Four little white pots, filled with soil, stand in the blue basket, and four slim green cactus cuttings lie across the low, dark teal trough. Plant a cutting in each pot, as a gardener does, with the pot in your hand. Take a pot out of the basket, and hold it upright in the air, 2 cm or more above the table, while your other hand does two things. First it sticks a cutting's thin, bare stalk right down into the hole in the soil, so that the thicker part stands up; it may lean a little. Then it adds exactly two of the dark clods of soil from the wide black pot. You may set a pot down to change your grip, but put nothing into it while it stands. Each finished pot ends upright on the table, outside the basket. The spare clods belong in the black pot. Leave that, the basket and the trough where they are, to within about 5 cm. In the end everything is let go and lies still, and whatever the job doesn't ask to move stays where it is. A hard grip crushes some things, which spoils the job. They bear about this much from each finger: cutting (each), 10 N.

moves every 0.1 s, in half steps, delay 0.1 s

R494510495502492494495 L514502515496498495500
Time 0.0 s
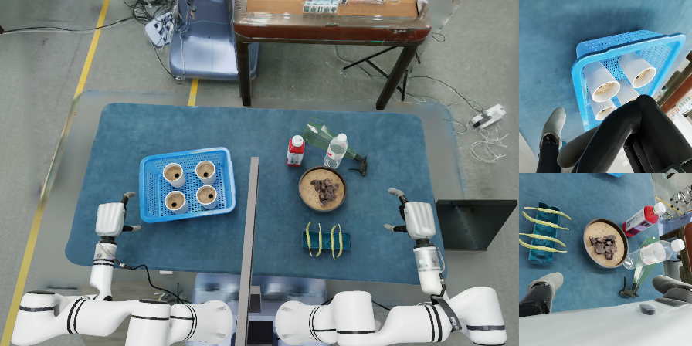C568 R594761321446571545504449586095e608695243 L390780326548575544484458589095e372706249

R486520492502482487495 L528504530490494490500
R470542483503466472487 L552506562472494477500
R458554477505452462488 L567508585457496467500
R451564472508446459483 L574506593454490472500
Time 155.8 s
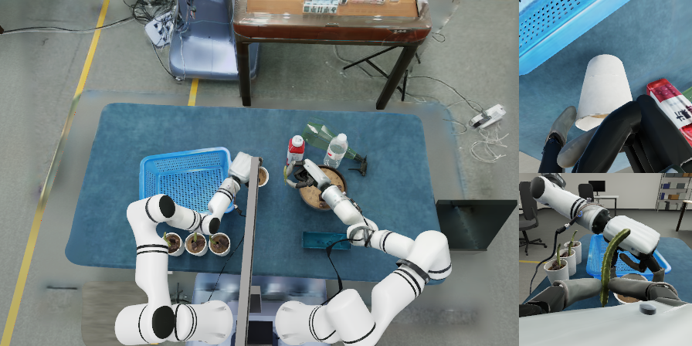C568 R515771352403522494494501600006e596713278 L489796363544590499537483591070e430706306

R472484512494540491500 L523474506468498477490
R460488518493548485500 L528486488465492477490
R436480520495548486500 L524484490478486486490
R435498522497536490500 L521494488489490492490
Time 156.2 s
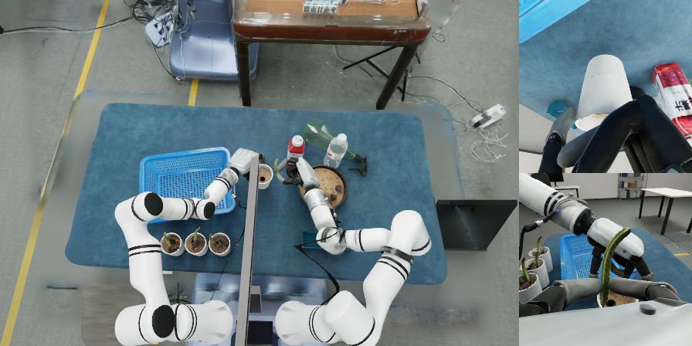C568 R507767356407530521523502597006e584712291 L493791363558580484531496595070e425701306

R432510523499526494500 L510498493
R460532518498514496500
R480540508
R503544502
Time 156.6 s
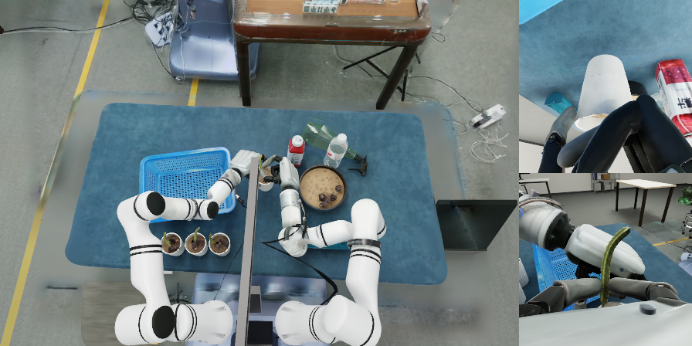C568 R496770360412534534537501593006e565720300 L494791362560578483528499596070e426700306

R504540498
R506526499
R503512500
hold
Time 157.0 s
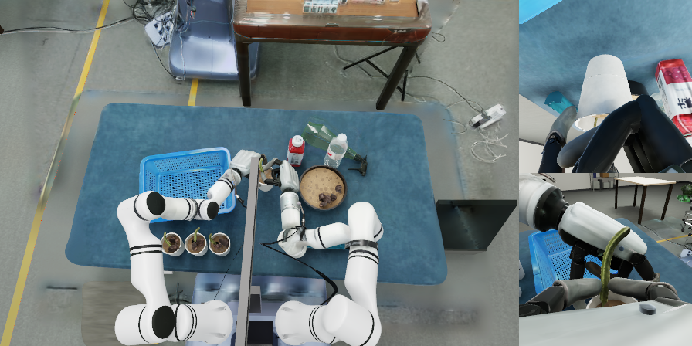C568 R496776360413535534537502593006e564723300 L494791362561578483528499596070e426700306

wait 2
R503508500
R503512500
R501512498
R500512500
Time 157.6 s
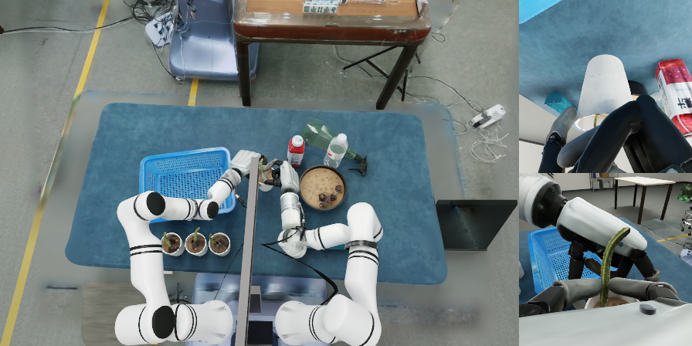C568 R497777360413534534537502593006e564724299 L495791362561578483528499596070e426700306

R502514501
R503514500
R501512498
R501514498
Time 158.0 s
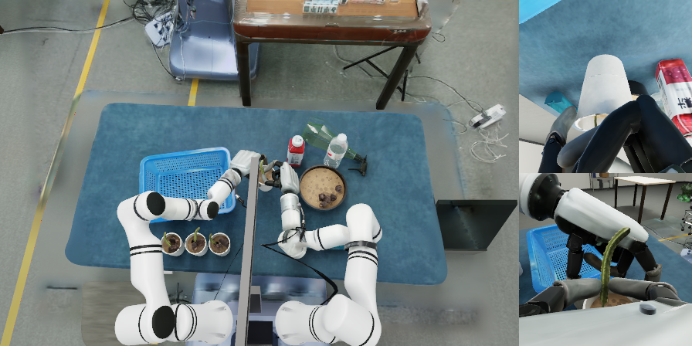C568 R497780360413534534537502593006e564726299 L495791362561578483528499596070e426700306

R503512500
R503514500
R501514498
R501512498
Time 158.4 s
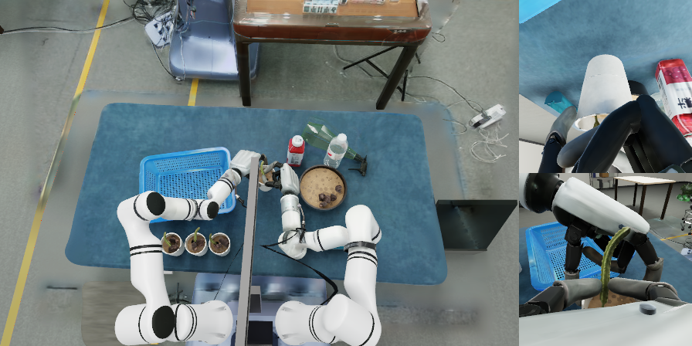C568 R497782360413534534537502593006e563727298 L495791362561578483528499596070e426700306

R501512498
R501514498
R501514498
R500506500
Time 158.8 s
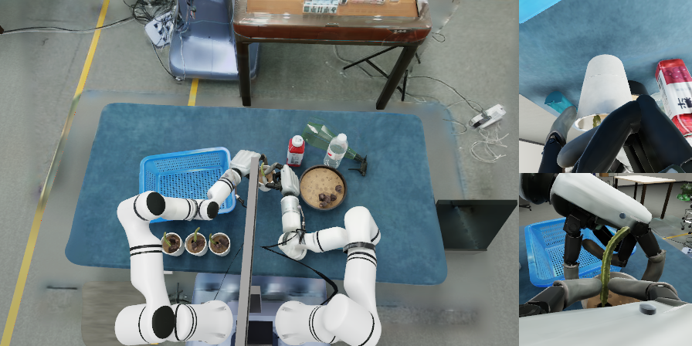C568 R498785359413534534537502593006e563729298 L495791362561578483528499596070e426700306

hold
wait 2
R500500500500502500516
R500500500500502500516
R500500500500500500508
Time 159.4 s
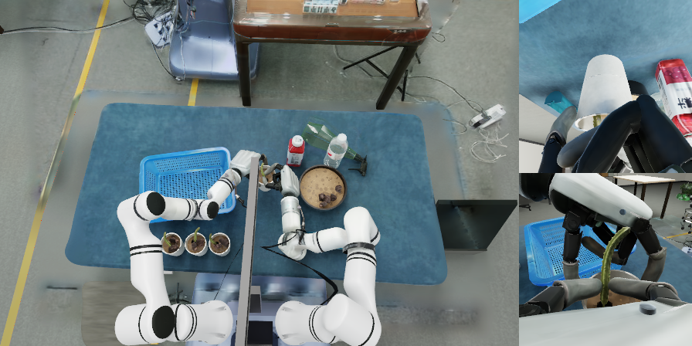C568 R498785359413534535538502593009e563729298 L495791362561578483528499596070e426700306

hold
hold
hold
R517494493
R535486486
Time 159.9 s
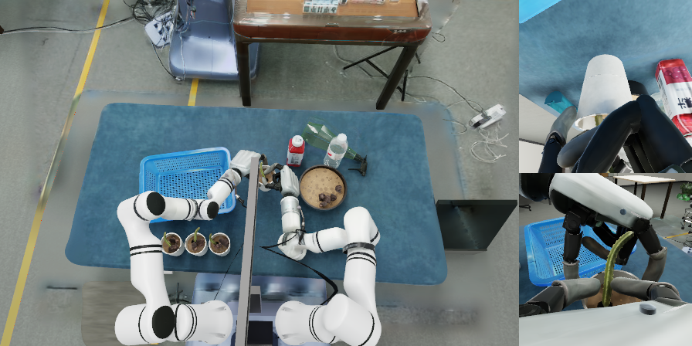C568 R498785359413534534537502593012e564728297 L495791362561578483528499596070e426700306

R574488482497492483506
R598494480492482467506
R606510490488470455509
R592526495485460449508
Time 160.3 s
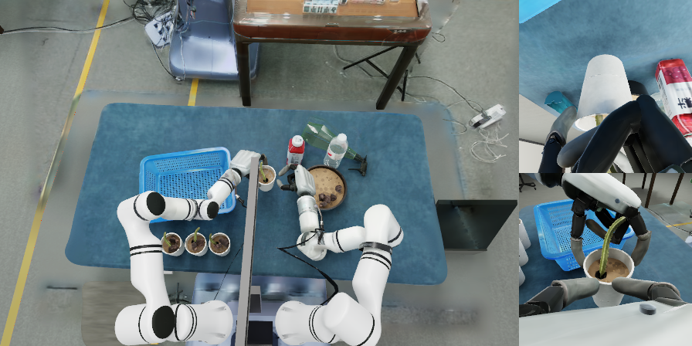C568 R513783356417549525528499596015e576717296 L495791362561578483528499596070e426700306

R597536496489452450510
R601540494496446455508
R609550485504444456510
R610554481512442457508
